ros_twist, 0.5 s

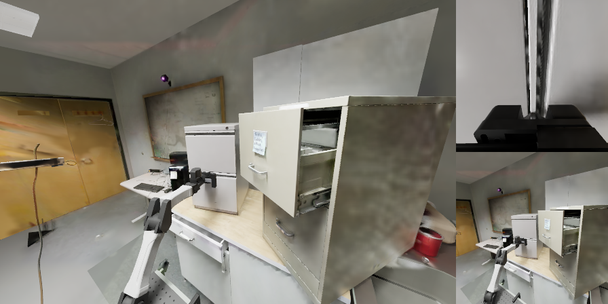R 647 209 339, 97 25 -2, -2 0 -100, 9. Camera -88 -501 730, 81 54 -23, 54 -84 -5

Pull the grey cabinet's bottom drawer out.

twist: {linear: {x: 0.001, y: 0.000, z: -0.005}, angular: {x: 0.00, y: 0.02, z: 0.00}}
gripper: {position: 0.024}
